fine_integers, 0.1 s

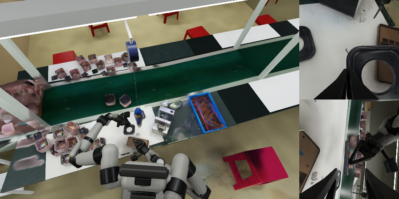R 265 100 119, 59 77 -24, 16 18 97, 39. L 409 165 84, -6 -74 -67, -98 -9 19, 5. Camera -82 -20 1304, 51 3 -86, 8 -100 2
26467,10037,11917,7311,20844,16474,3916,40851,16481,8412,18243,-15400,6162,507

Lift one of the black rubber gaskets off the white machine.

26758,9751,11684,7509,20916,16172,3994,40283,16839,8708,18097,-15434,6187,0
